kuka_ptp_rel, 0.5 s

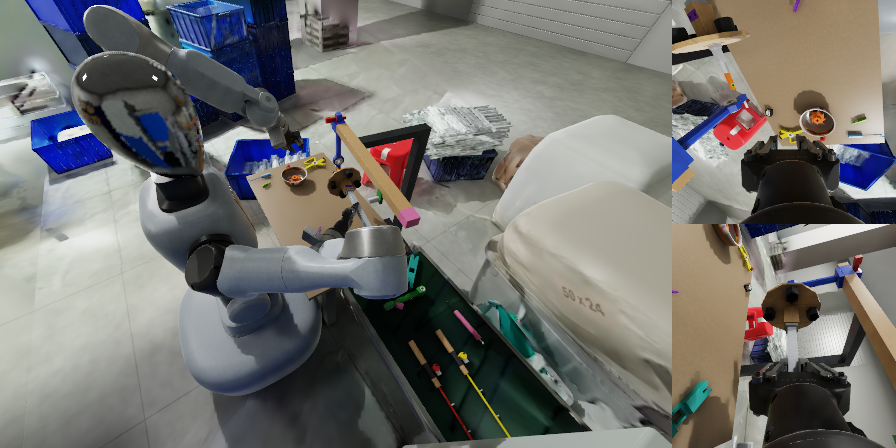R joints -128 -54 51 133 35 -24 63, 473 -26 609, 81 56 -14, 21 -5 98, 18. L joints 63 71 -38 -132 -49 22 39, 398 304 677, 45 33 -83, -87 38 -32, 32. Camera 75 -585 1304, 32 57 -76, 87 -49 0

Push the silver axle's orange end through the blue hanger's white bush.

R: PTP_REL {A1 -2.39, A2 -2.60, A3 -0.68, A4 -4.63, A5 -3.17, A6 -1.63, A7 4.72}
R: GRIP(0.0)
L: GRIP(31.5)
